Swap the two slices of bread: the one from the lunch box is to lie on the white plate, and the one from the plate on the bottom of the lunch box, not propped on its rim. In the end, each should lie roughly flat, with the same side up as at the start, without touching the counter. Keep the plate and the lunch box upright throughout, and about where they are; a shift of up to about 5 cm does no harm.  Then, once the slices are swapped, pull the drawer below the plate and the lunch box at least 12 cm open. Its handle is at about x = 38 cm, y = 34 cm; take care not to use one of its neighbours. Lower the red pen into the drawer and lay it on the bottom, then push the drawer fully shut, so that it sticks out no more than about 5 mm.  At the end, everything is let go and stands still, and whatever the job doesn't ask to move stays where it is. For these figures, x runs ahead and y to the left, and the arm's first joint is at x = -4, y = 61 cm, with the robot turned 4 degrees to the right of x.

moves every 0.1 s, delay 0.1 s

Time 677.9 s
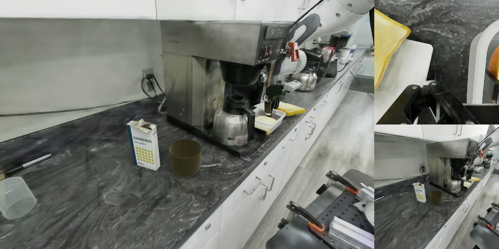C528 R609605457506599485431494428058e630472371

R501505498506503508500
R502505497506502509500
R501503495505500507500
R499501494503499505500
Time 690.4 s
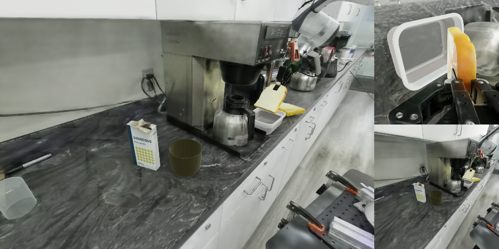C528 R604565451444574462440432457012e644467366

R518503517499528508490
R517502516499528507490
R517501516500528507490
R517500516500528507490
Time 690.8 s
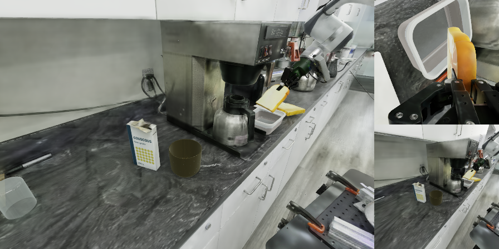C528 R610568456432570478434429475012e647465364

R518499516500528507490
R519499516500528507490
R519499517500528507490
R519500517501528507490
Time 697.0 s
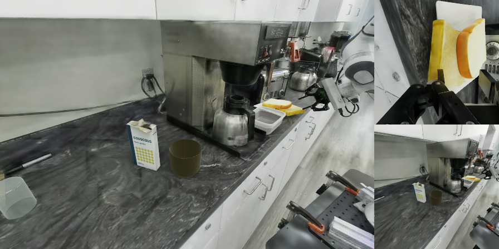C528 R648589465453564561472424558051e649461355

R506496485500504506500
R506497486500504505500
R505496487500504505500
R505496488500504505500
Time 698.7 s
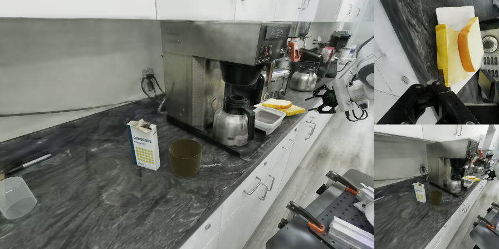C528 R651587459451559565485421560051e650459350

hold
hold
R498511504502500500500
R496520507504500500500
R495529510505500500500
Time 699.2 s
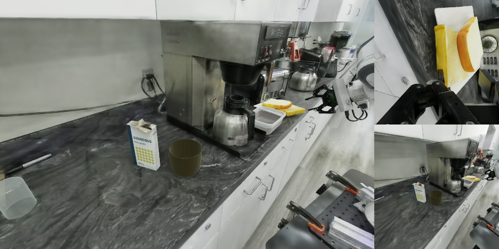C528 R651587459451558566486421559051e650459351

R495537512506499500500
R495535517505498499500
R497529523504498498500
R498522527502499497500
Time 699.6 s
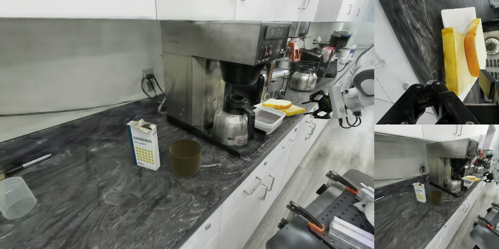C528 R648594460450553568489418556051e651462357

R497516528502499497500
R496513523501499497500
R495512520501499497500
R496512517500499497500
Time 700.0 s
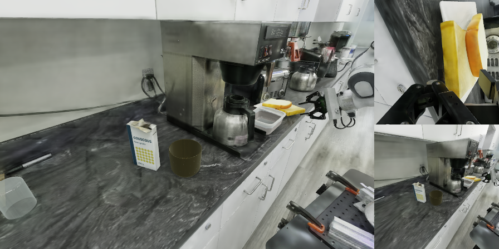C528 R648596465450552569489417555051e652464362

R496513516500499497500
R496513517500499496500
R496513517500499497500
R495513517500499496500
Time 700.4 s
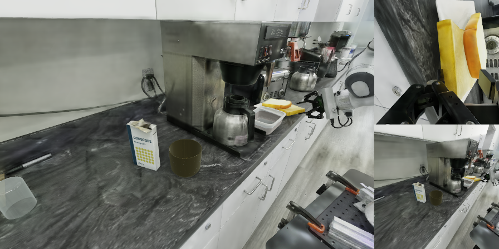C528 R647596468449552569489417554051e652465363

R496513515499499496500
R498513512499500496500
R499513509499500496500
R500512508499500497500
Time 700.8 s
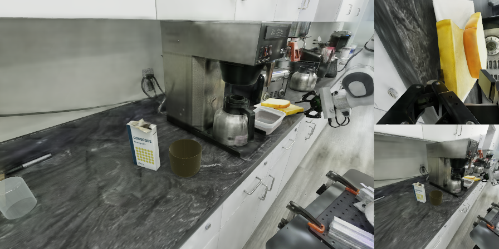C528 R646596470449551569489416554051e651466365

R500512507499500497500
R500511507499500497500
R499511507499500497500
R499508505
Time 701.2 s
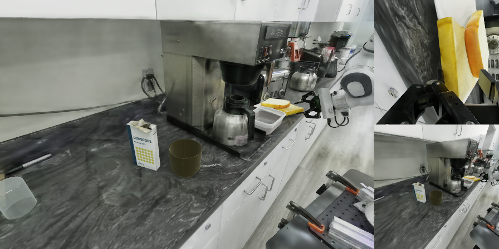C528 R646597471450552569488417554051e651467366

R500505503
hold
hold
R501498499
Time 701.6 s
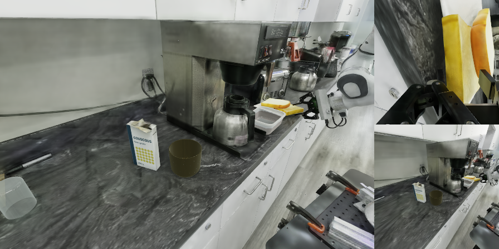C528 R646600472451554568486418555051e651468368

R501497498
R501497498
R501498498
R501498498
R501498498
R501498498
R501498498
R501498498500500500460
R500498498500500500460
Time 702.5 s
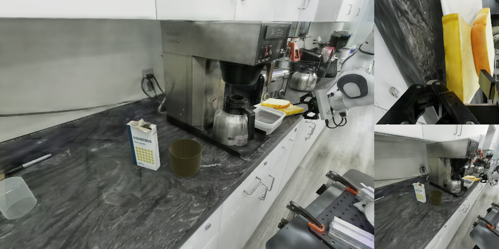C528 R646600472451554569486418555051e651468368

R500498498500500500460
R499498498500500500462
R499499498500500500471
R499500498500499500479
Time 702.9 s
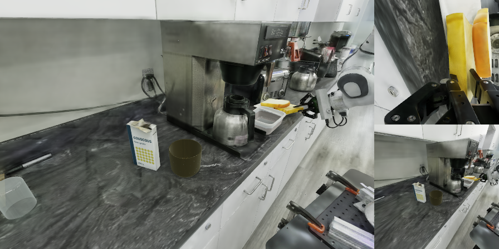C528 R646599472451553569486417554021e651468367

R499504496499499500481
R499508495499499500482
R499509495499499500483
R499509496499499500483
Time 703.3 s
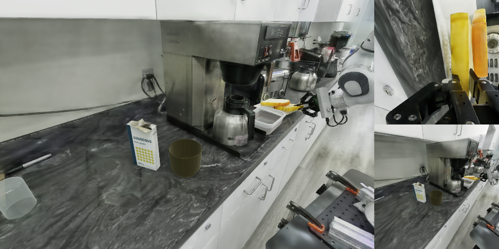C528 R646597473451553570486417553018e651467366

R499508496
R499508497
R500508497
R500508498
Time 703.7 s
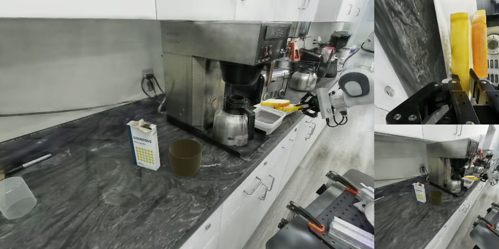C528 R646597472451552569486416553018e651467366

R500508498
R500508498
R500508498
R500508498
R500508498
R500508498
R500507498
R500507498
R500507498
R500507498
R500507498
R500507498
R500507498
R500498500502500500490
R499489502506500501490
R499481504510500501490
R499472507513500501490
R502467501507500500484
R504465494501500498486
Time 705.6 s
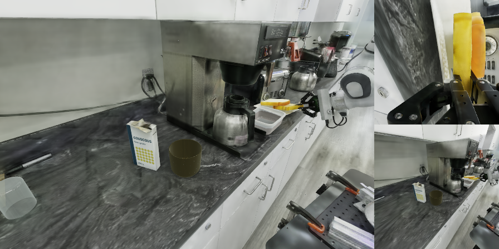C528 R645595472450547573486413547014e651467365

R508463485492499496488
R510464477486499494490
R513463473482498494490
R513461472481498493491
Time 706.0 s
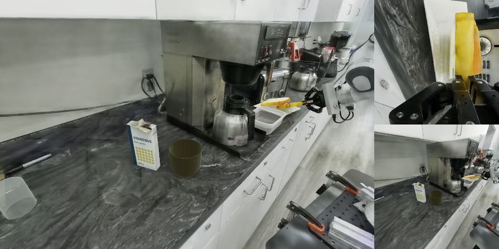C528 R648589468450554568482417553010e650462358

R511459476482495494491
R509455481484494494491
R503447493490488496491
R498442503494483497491
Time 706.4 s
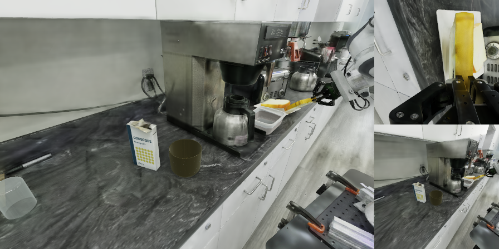C528 R652582460450569552471430566010e649458348

R491443509498479500491
R489448513499477501491
R484462511499476502491
R481474509499475502491
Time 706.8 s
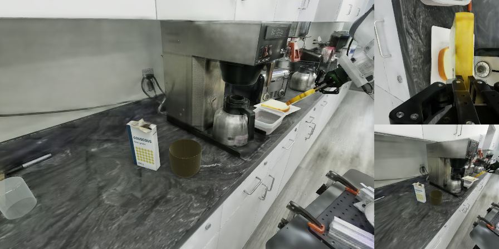C528 R649569458441572538456433560010e649456343

R478484509499475502491
R478491509500473501491
R477493510501472501491
R476494511502472501491
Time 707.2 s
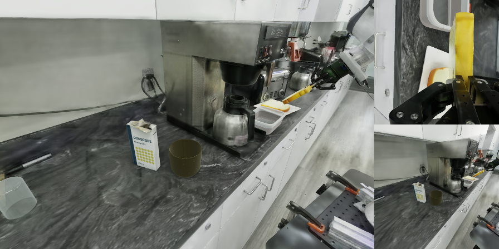C528 R642566457433571523446432550010e649457346

R475493511502472501491
R474493511502472501491
R475493511501471501491
R475493510501471501491
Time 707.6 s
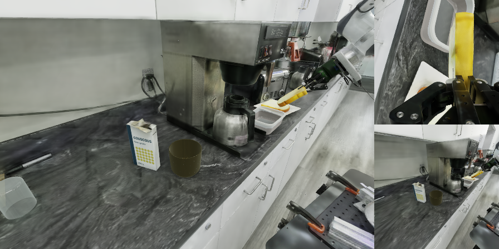C528 R633567455427569502435431531010e650461355

R475493511501471501491
R476493510502471501491
R476493510502471501491
R476494510502471500491
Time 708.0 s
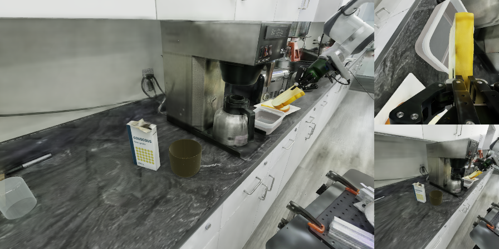C528 R625567454428567482431429512010e650465363

R476494510502471500491
R476494510502471500491
R477494510501471501491
R478494510501471501491
